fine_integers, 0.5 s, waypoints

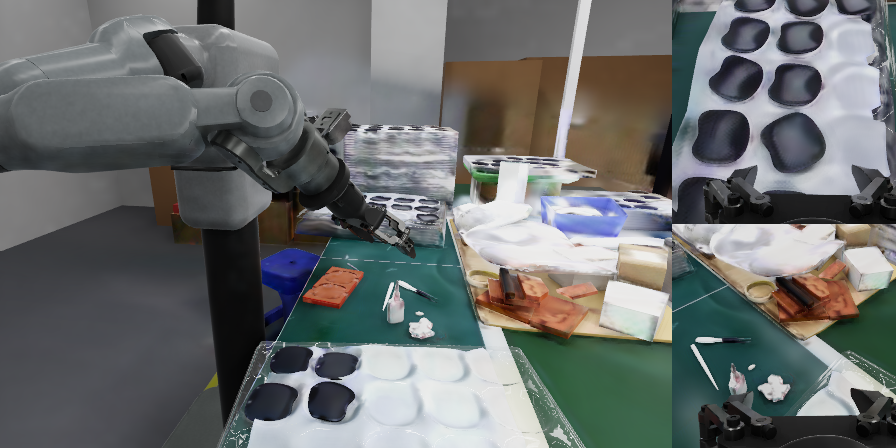R 370 -220 242, 47 56 -69, 77 -64 0, 89. L 124 600 176, 55 -3 -83, -3 -100 1, 89. Camera 388 -819 473, -17 94 -31, 98 18 0
37019,-22031,24238,-23688,-11101,-10179,8940,12441,59957,17582,29859,-331,9041,8940

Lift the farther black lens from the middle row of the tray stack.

37480,-20127,24544,-23432,-11737,-9758,8940,11280,61308,17036,30195,5,8664,8940
